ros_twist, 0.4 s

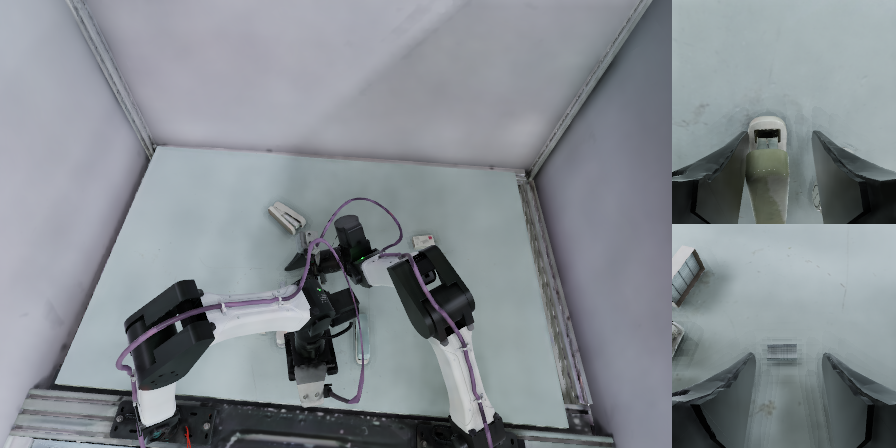R 336 95 33, -23 95 -21, 97 24 0, 50. L 156 29 29, -28 -2 -96, -25 97 5, 46. Camera -84 -28 938, 54 2 -84, 7 -100 2

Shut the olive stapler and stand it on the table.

right_twist: {linear: {x: -0.002, y: 0.005, z: -0.018}, angular: {x: 0.01, y: -0.01, z: 0.00}}
right_gripper: {position: 0.050}
left_twist: {linear: {x: 0.000, y: 0.004, z: 0.045}, angular: {x: 0.02, y: 0.01, z: 0.01}}
left_gripper: {position: 0.046}
